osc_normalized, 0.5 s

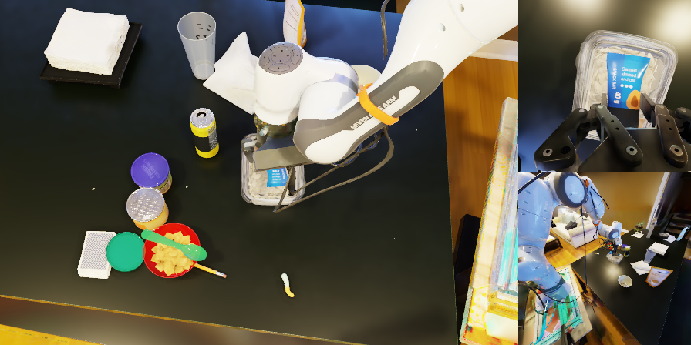R 603 128 101, -1 1 -100, 85 52 0, 49. Camera 463 601 1011, 16 -43 -89, -93 -36 1

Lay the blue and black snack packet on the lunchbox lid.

[0.000, 0.002, -0.032, 0.001, -0.002, 0.001, -0.10]
